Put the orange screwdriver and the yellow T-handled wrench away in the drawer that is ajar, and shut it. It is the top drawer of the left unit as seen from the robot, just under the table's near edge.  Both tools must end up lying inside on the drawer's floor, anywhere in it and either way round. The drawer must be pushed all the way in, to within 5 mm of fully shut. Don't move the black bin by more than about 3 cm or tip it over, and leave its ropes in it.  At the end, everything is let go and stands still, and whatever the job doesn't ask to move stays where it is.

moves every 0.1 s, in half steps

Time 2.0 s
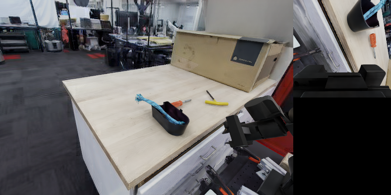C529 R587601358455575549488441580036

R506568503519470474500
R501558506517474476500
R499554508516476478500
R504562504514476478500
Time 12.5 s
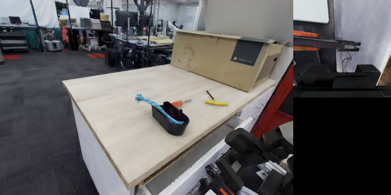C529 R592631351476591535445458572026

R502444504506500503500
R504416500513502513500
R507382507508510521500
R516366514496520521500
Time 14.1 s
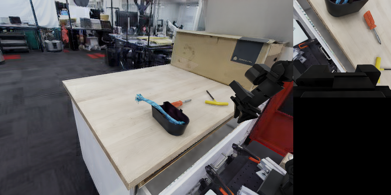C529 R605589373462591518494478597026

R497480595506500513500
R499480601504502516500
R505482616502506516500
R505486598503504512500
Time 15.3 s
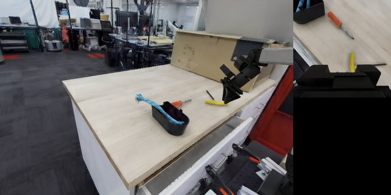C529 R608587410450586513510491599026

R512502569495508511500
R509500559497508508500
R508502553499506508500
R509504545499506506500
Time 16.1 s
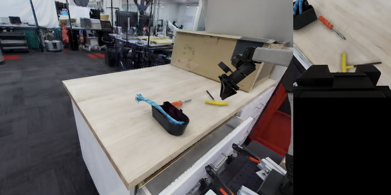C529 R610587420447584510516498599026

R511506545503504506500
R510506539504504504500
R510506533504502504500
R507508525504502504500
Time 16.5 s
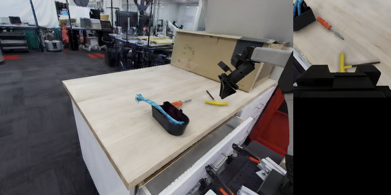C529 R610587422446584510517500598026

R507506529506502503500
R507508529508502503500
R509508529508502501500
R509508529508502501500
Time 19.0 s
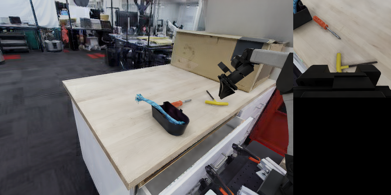C529 R611589425445583512518498598026

R500494500
R500494500
R482502500498502498518
R464508500496504498518
R450514500496504498509
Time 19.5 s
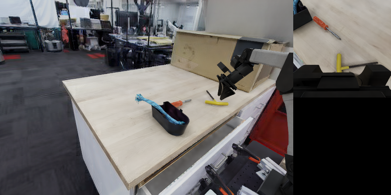C529 R609589425445583511518499598045

R441520498496504498500
R454516501496504496500
R471518507500506496500
R485520512502506496500
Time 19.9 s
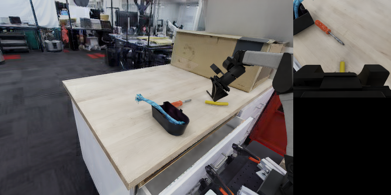C529 R601592423444583508517502599044

R491526511502506496500
R493522509502506496500
R495518509502504496500
R497516506502504496500
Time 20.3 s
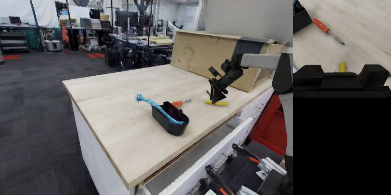C529 R600596423444583508517502598044

R500516504501504494500
R500520502499504494500
R500516502499504494500
R500508504502504496500
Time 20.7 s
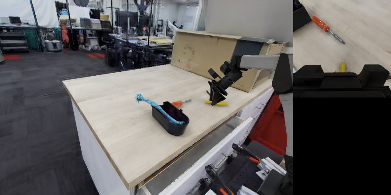C529 R600598423444583507517503598044

R501506506502504496500
R501504506502504496500
R501500506502504496500
R501500506502504496500
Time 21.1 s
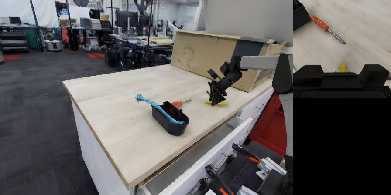C529 R600598423444583507517503598044

R501500506502504496500
R501500506504502496500
R501500506
hold
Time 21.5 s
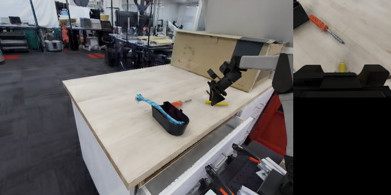C529 R600599424446584509518502598044

hold
hold
hold
hold
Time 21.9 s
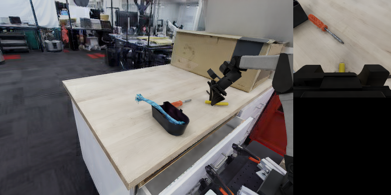C529 R600598424446584509519501598044

R500500498498500500460
R500500498498500500460
R500502498498500500470
R500500498498500500484
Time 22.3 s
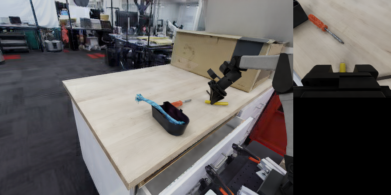C529 R600598424446584509519501598018

R500500498498500500484
R500500498498500500484
R500490502498512500490
R501480506498522500490
R503478512498538500490
R506476515500548500490
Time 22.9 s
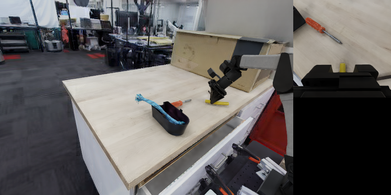C529 R600597423448584512529504596018

R506480521504554500490
R505482530506556499490
R504482536510558499490
R506484540510558499490
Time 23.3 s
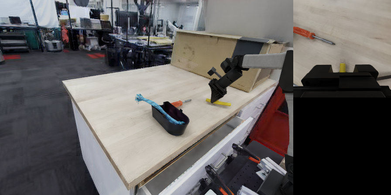C529 R601596424454586523552505585018

R508486537510560499490
R510484539510560501490
R512484537510560501490
R512484535510560499490
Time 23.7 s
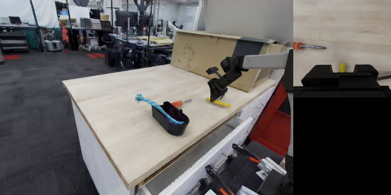C529 R602596426462586533571504570018

R512484533512560499490
R512486531512560499490
R513486529510560499490
R517486530510560499490
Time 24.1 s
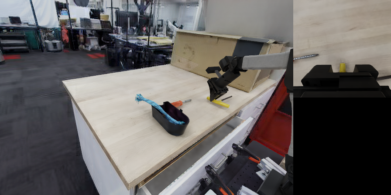C529 R603596428476587543589502545018

R519486528510560499490
R519486524510560499490
R519488522510560499490
R518488520510560499490
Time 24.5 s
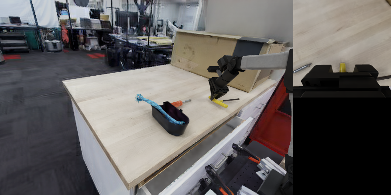C529 R605596429489587548598500522018

R520488518508560499490
R520490518508560499490
R520490518508560499490
R520492516508560497490
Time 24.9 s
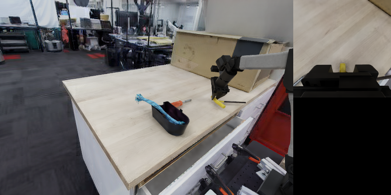C529 R607596430503586551600499495018

R520496514506560497490
R519502510502560498490
R521514508500560498490
R523528504496560496490
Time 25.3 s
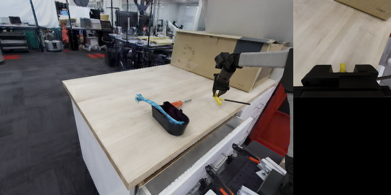C529 R608592431519583552593501464018

R520542498492552497490
R518548496492542497490
R514546496492534497490
R510536499494524497490
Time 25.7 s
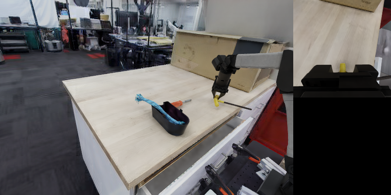C529 R610595431529584546584500446018

R508530501493514495490
R504526504495508494490
R504522504495504494490
R503522506496504496490
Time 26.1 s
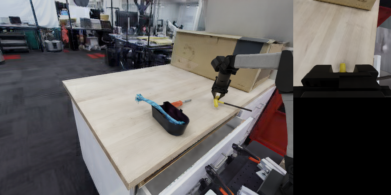C529 R610596430532584545582500443018

R503522506494502497490
R502522504494502497490
R502516500
R502506498
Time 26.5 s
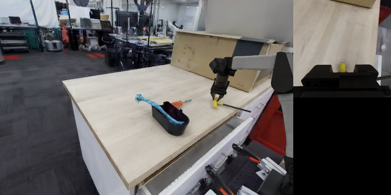C529 R610598431533584542581497442018

hold
hold
R500500500500500500517
R500500500502500500517
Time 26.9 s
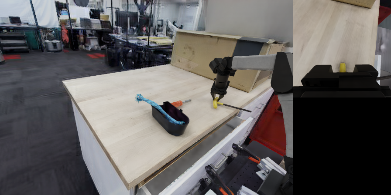C529 R611598431534584542581497442027

R500500500502500500517
hold
hold
hold
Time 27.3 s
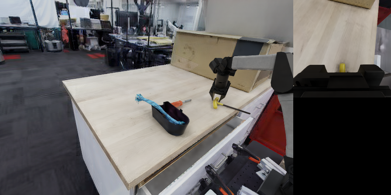C529 R611598431534584542581496442034

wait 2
R496476502506484503500
R494450505511470505500
R496426502517456506500
R498402504521446508500
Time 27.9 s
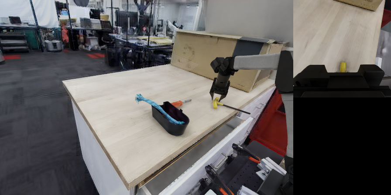C529 R610596430528584547587498452034

R506406501527442509500
R520424500529440509500
R529456491527440507500
R531476488525438505500
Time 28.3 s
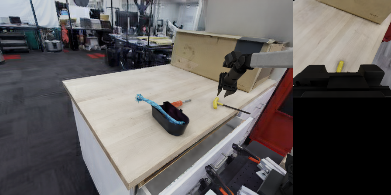C529 R614588427512579560596505474034

R527480489525436505500
R523474489529434507500
R523466489533434506500
R521464486533434508500
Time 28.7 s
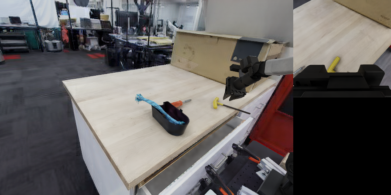C529 R620591422495576564599510496034

R521466486533434506500
R520468482533434506500
R520474478533432506500
R519476474533432504500
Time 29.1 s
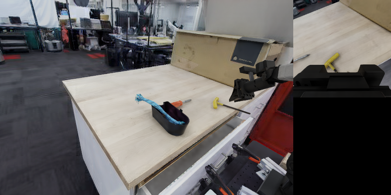C529 R627591418471568568595514526034

R519478472533432504500
R517480468533432504500
R516484466533434506500
R515494458529434507500
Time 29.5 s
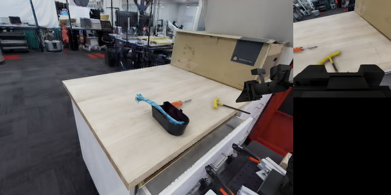C529 R633589416452557567584510553034

R513508452523434507500
R511516453519438508500
R502508466515450508500
R503498472515456508500
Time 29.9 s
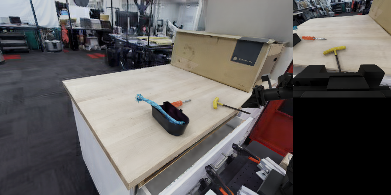C529 R636593410435552556568507573034

R504490477517462508500
R508492479515466508500
R509496477511472509500
R502494480509480509500
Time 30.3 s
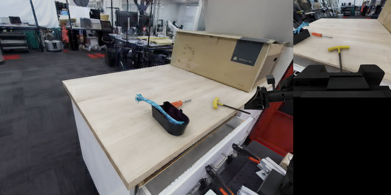C529 R638593408427548548557504582034

R504492485509482509500
R507492489509484507500
R515494494509484507500
R515494492507488507500
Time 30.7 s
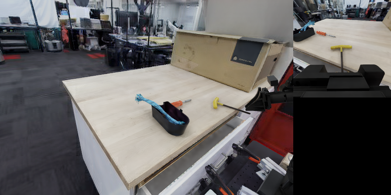C529 R639594407423546543550502587034

R509492493505492508500
R503488494505496508500
R502486498505498508500
R504488502505500506500
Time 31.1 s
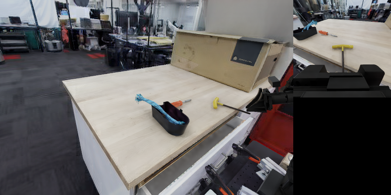C529 R639594406421545542547501588034

R504488504505500506500
R506490503
R504494504
hold
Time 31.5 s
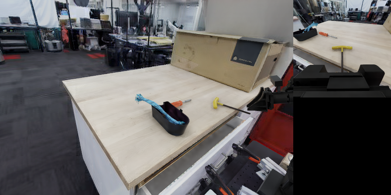C529 R640593407420543543547500588034

hold
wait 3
R495512509
R492522515502500498500
R490522515
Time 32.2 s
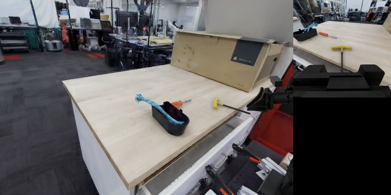C529 R641593407420542543547500588034

R491528511
R486534504
R484538500
R486534498
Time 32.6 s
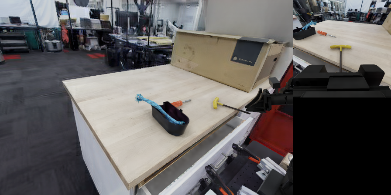C529 R640595408421542544548498588034

R488532497
R487530495496498502500
R487532493494498503500
R487530493494498503500
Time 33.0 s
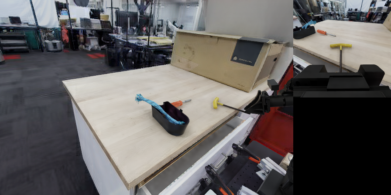C529 R640598408420542543548500588034

R487524493
R487518495
R487516495
R487516495
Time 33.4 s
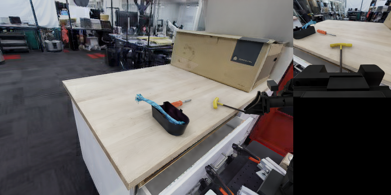C529 R640599408420542543548501588034

R487516495
R490512497
R494506501
hold
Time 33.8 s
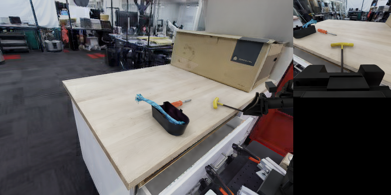C529 R638601408420542542547501588034

hold
hold
hold
hold
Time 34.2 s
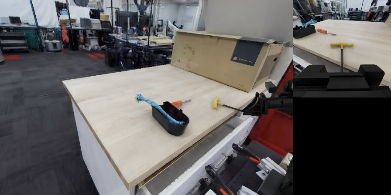C529 R639601408420542542547501588034

R500500498500500500467
R500500498500500500467
R500500498500500500480
R502498500500500498494
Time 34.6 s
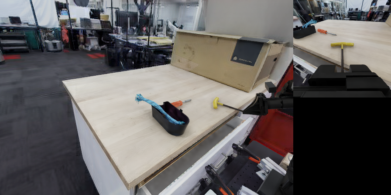C529 R638601408420542542547502588007

R502498500500500498494
R502498500500500498494
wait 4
R498474500494500487494
R496450500487502475494
R494424501482502462494
R494400503479504452494
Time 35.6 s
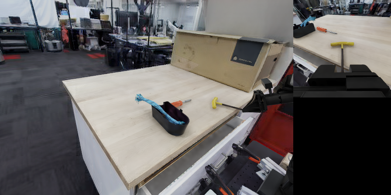C529 R637599408423550539546503589007

R495390494477510452494
R492390485473516455494
R489398471469524459494
R484406464469530461494
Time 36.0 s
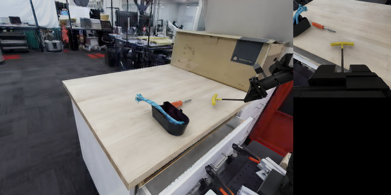C529 R634583409441574533550501587007

R481414452470536465494
R482416446472542467494
R487420437475548471494
R492422430479550474494
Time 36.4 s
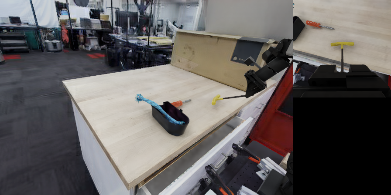C529 R630574403460587528563503578007

R499430416481554478494
R504436407486556481494
R511446398486556485494
R512460394485554488494
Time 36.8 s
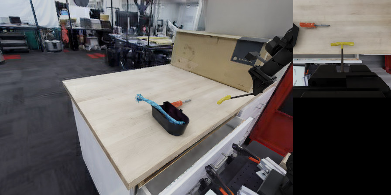C529 R630567393475592530578501562007

R510478412485542492494
R512490424485536494494
R513496432485530494494
R513494436487526493494
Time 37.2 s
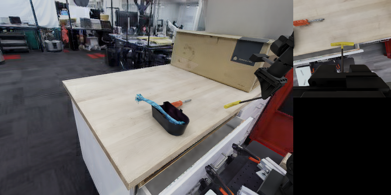C529 R631565380486596525589502545007

R511490440489522495494
R510488449494518497494
R509490455494514497494
R508492461496512496494
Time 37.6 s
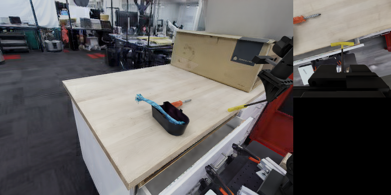C529 R632565375489597522592501538007

R510494463496510496494
R510494465496510498494
R510492465496510498494
R510492467496510498494
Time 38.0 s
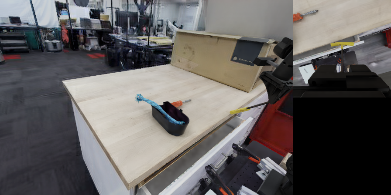C529 R633566372491598520594501535007

R509492473498508498494
R506492477500506500494
R506490481
R504490483
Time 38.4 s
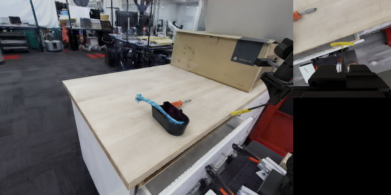C529 R633566371492598519594501534007

R504490483
R504490483
R502490486
R501494490
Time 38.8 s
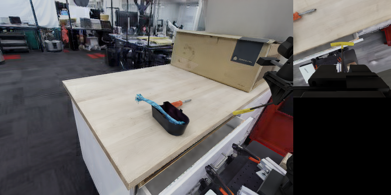C529 R634564369492598520595501532007

hold
hold
hold
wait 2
R500522518495492489494
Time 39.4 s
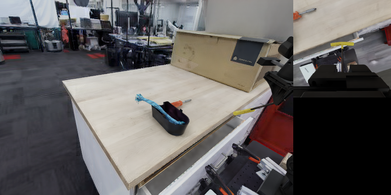C529 R634564368493598520595501532007

R500542532492484479494
R497564545487478473494
R493578561487474471494
R495580567492482479494
